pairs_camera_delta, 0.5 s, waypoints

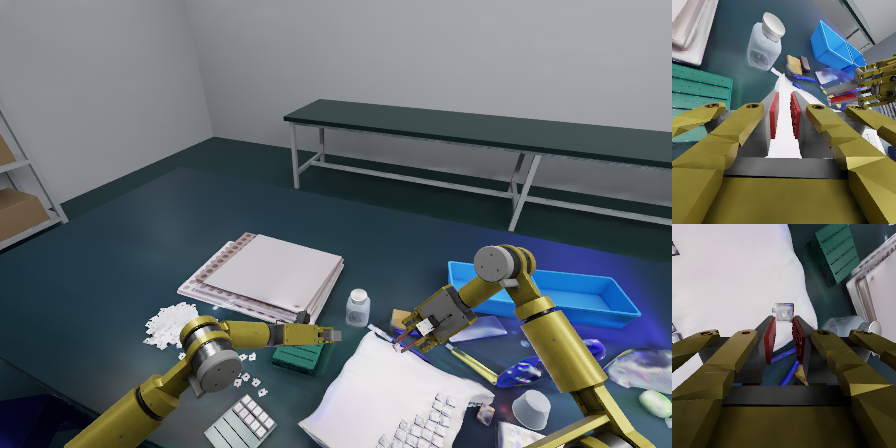R 171 299 804, -48 65 59, -50 -76 43, 19. L -8 274 781, 62 27 74, 78 -26 -57, 12. Base. Camera 809, 0 -83 -55

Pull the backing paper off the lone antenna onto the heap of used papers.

R: position x=-93 y=-40 z=+31 rotation rx=+2.2 ry=-2.1 rz=+23.5 grip=-14 | L: position x=+2 y=+2 z=+7 rotation rx=-0.1 ry=-0.3 rz=+0.0 grip=+2 | base forward=+0 left=+0 turn_left=+0.0
